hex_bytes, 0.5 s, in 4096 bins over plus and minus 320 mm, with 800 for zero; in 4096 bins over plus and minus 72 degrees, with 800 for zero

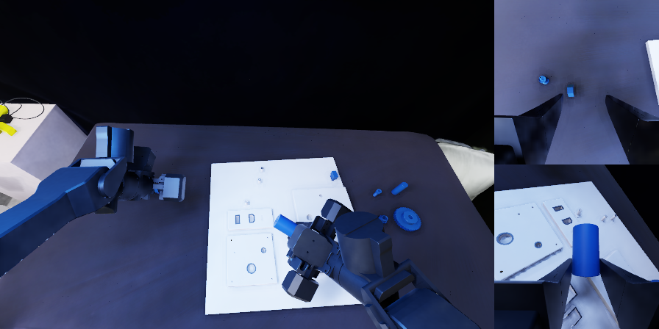R 103 465 125, -40 69 60, 51 -37 77, 29. L -241 485 253, 0 89 46, 100 3 -6, 52. Camera 548, -1 84 55, 100 1 0

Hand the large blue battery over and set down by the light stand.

9077F584880894452CFFF80080080080080080065C
